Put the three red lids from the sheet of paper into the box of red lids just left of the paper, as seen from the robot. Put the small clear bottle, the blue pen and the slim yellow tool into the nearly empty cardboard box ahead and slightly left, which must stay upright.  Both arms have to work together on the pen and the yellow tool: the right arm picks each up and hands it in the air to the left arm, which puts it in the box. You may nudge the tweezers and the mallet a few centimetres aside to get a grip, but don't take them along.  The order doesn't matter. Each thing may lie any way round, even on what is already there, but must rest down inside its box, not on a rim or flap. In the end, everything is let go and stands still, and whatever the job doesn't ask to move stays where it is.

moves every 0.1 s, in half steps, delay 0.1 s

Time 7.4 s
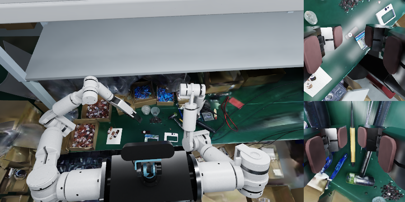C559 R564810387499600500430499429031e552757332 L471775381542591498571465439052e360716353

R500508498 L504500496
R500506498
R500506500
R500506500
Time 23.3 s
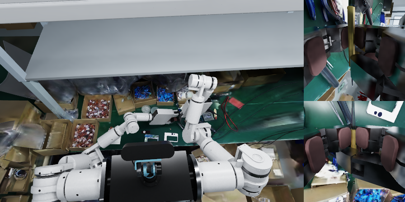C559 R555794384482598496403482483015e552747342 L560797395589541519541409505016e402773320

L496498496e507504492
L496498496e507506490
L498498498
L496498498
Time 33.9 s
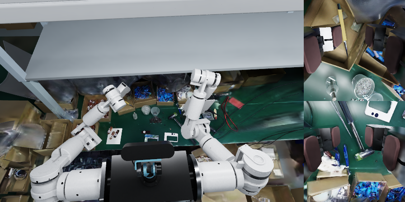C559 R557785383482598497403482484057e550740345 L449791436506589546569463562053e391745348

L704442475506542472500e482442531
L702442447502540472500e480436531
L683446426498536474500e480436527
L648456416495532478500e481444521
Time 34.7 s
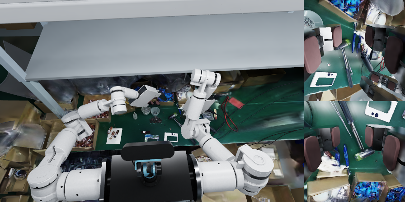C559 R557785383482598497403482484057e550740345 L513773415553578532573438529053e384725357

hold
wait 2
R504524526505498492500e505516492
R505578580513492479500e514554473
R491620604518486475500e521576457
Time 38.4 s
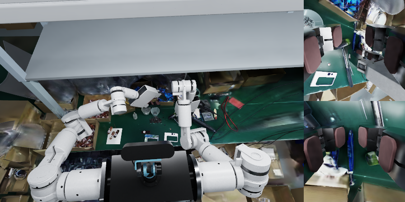C559 R555816401500600502403500475033e549752334 L513773415553578532573438529053e384725357

R494500498
R494500498
R496502498
hold
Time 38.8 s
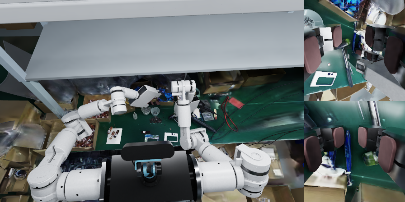C559 R554816400499600501403500474033e549752334 L513773415553578532573438529053e384725357

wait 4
R504500500
R506500500
R506498502
R506498502
R506498500
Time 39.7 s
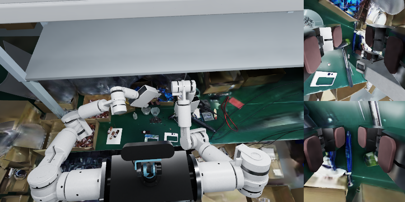C559 R554816400499600501403500475033e549753334 L513773415553578532573438529053e384725357

R506498500
R506500502
R504500502
R504498500
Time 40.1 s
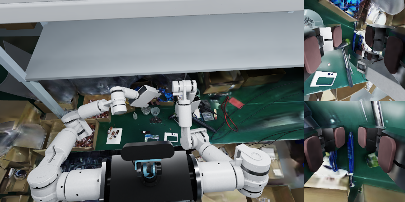C559 R555816400499600501403500475033e550753334 L513773415553578532573438529053e384725357

R504498500
R506500502
R504500500
R502502500
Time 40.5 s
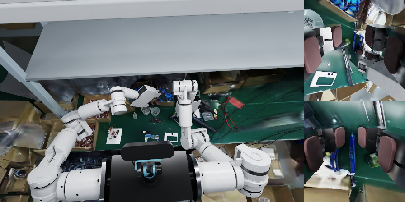C559 R556816400499600501403500475033e550753335 L513773415553578532573438529053e384725357

hold
R500504500
hold
hold
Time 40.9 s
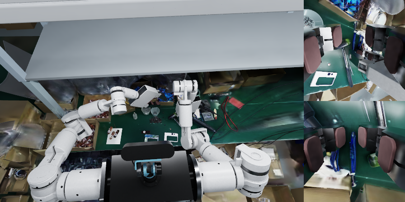C559 R556816400499600501403500475033e550753335 L513773415553578532573438529053e384725357

hold
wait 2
R500500504498500500494
R498500506498500500494
R498498506
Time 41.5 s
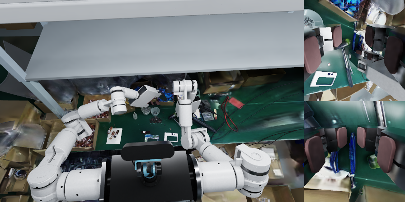C559 R556817400499600500403499474028e550753335 L513773415553578532573438529053e384725357

R498498504
R498500504
R498500506
R498500506
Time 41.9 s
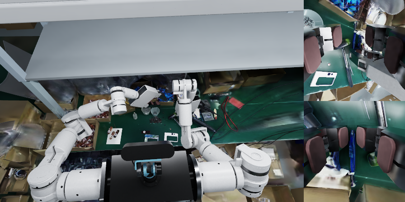C559 R556817401499600500403499474026e550752336 L513773415553578532573438529053e384725357

hold
R500500502
R500500504
R498500504
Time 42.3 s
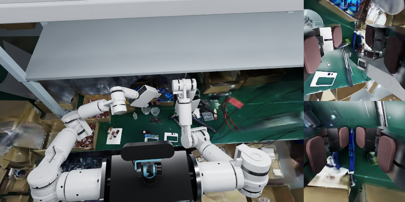C559 R555817402499600500403499474025e550752336 L513773415553578532573438529053e384725357

R500502504
R500502506
R500502506
hold
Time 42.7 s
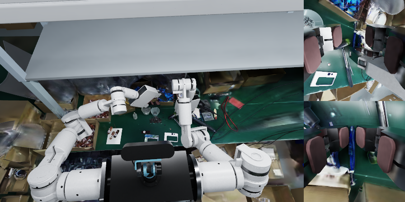C559 R555817403499600500403499474025e550751336 L513773415553578532573438529053e384725357

hold
hold
hold
hold
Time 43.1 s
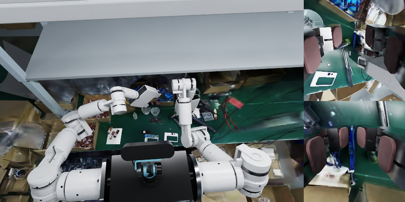C559 R555817403499600500403499474027e551751337 L513773415553578532573438529053e384725357

hold
hold
hold
hold
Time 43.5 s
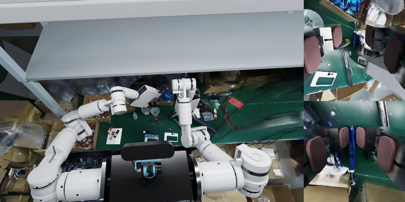C559 R555817403499600500403499474025e551751337 L513773415553578532573438529053e384725357

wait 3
R500502500500500500496
hold
R500502500500500500495
R500504500500500500495
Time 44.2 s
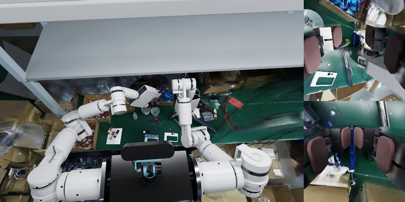C559 R555817404499600500403499475018e551751337 L513773415553578532573438529053e384725357

hold
hold
R500498500
R500496500
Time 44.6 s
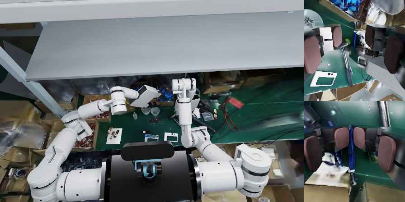C559 R555818404499600500403499475015e551751337 L513773415553578532573438529053e384725357

R500494500
R500490500
R500484498502500500500
R498478496504500500500
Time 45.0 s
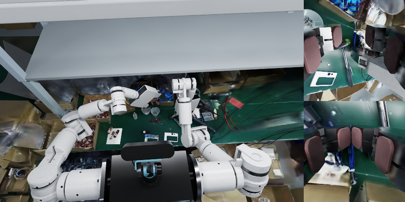C559 R555816404499600500403499475015e550751337 L513773415553578532573438529053e384725357

R499476492506500502500
R499474492508500503500
R500484494
R500496498
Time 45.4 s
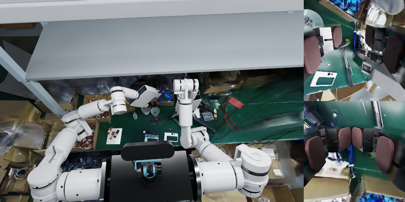C559 R555811402498600505403499475015e549751335 L513773415553578532573438529053e384725357

hold
hold
hold
R507498492498500500529
R513496485496500500529
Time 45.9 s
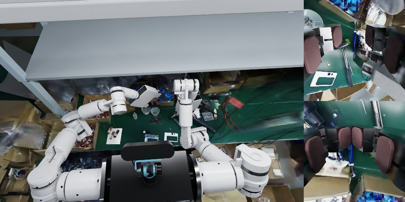C559 R555811402498600505403499475025e549751335 L513773415553578532573438529053e384725357

R511496489498500500507
R504508496498500498485
R500516498496500498488
R500516498
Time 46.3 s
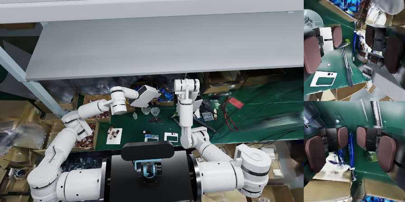C559 R557811400499600502403499474026e550752335 L513773415553578532573438529053e384725357

R502514500
R502514500
R500514500
R498512500498500500500
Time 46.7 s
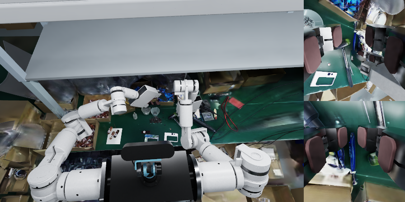C559 R557814400499600502403500475030e550753335 L513773415553578532573438529053e384725357

R500510500
R500508500
R500504502
R500502506
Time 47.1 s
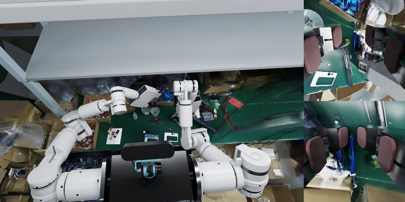C559 R557816400499600501403500474028e550753335 L513773415553578532573438529053e384725357

R497502508
R497500508
R500500506
R500500506
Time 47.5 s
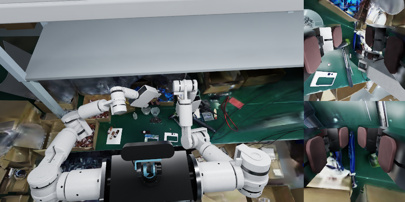C559 R557817401499600501403500474028e551753335 L513773415553578532573438529053e384725357

R500502504
R498500504
R498500506
R500502506
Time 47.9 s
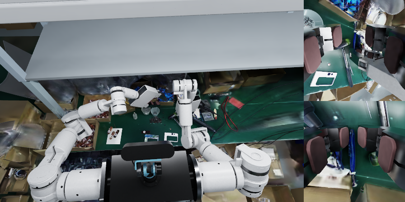C559 R556817402499600501403500474028e551752336 L513773415553578532573438529053e384725357

hold
hold
R500502500
R500504500
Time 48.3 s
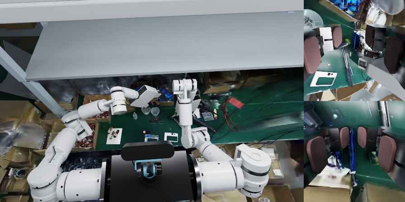C559 R556817403499600501403500474028e551752336 L513773415553578532573438529053e384725357

R500506502
R502506502
R502504500
Re494494500
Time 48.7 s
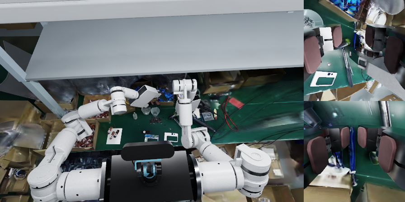C559 R556818403499600501403499474027e551752336 L513773415553578532573438529053e384725357

Re494494500
hold
hold
hold
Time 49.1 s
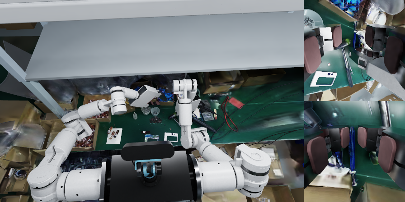C559 R556818403499600501403499474028e550752336 L513773415553578532573438529053e384725357

R500502500498500500494
R500500500498500500494
R500500500500500500495
R504502498498502500493
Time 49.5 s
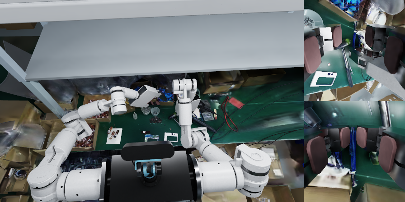C559 R556818403499600501403499474020e550752336 L513773415553578532573438529053e384725357

hold
hold
R500498500
R500496500
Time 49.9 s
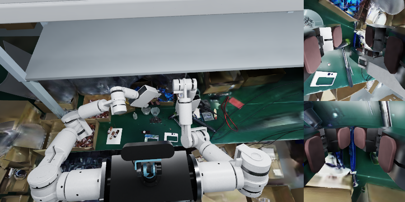C559 R556818403499600500403499475015e550751336 L513773415553578532573438529053e384725357

R500496500
R500496500
R500494500
R500494500
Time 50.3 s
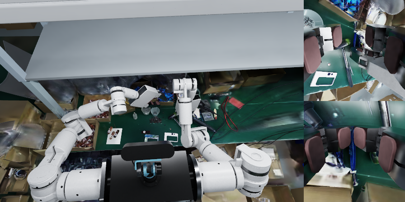C559 R556817403499600500403499475015e550751337 L513773415553578532573438529053e384725357

R500492500
R500490500
R498484498504500500500
R498480496
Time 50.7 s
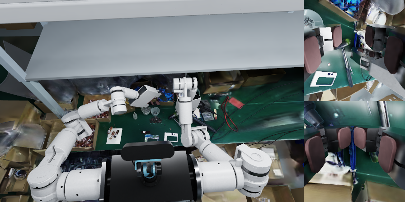C559 R556815403499600501403499475015e550750337 L513773415553578532573438529053e384725357

R499478492506500502500
R499476490508500503500
R498486494
hold
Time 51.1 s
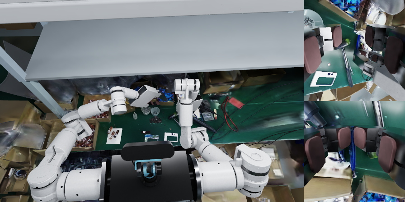C559 R556810402498600505403499476015e549751335 L513773415553578532573438529053e384725357

hold
hold
R501490490498500502500e504496506
R498468466493506510500e509492517
R498442444491510517500e514486527
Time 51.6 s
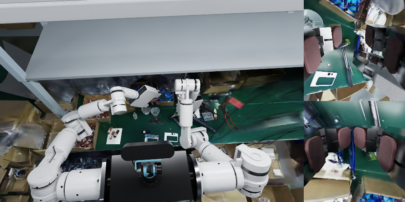C559 R556809398496600503403497476015e549751336 L513773415553578532573438529053e384725357

R498430434491510519500e518482531
R498434438491508517500e518482529
R501456460495504512500e513488521
R501482488e503496508
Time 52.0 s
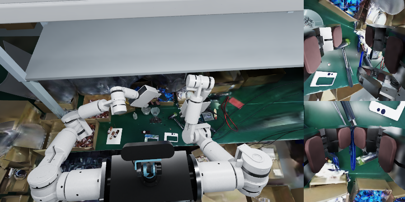C559 R555796385483599496403483482015e552748341 L513773415553578532573438529053e384725357

hold
hold
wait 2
L512508495498504498500e500510496
L543528479499512490500e501540486
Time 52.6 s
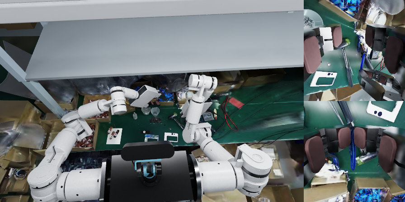C559 R555794384482598496403482483015e553747342 L514773415554578532573438529053e384727356

L577548461499520478500e498578468
L598566446498524470500e499606450
L602568441500524466500e504618434
L596560440504520464500e505618422
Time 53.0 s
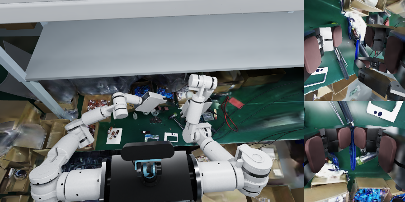C559 R555794384482598497403482483015e553747342 L532782406572566522564425516053e384742349

L580554445506514464500e506610414
L561546456506508470500e504594416
L538536468505502478500e505568430
L519524481503500486500e501542454
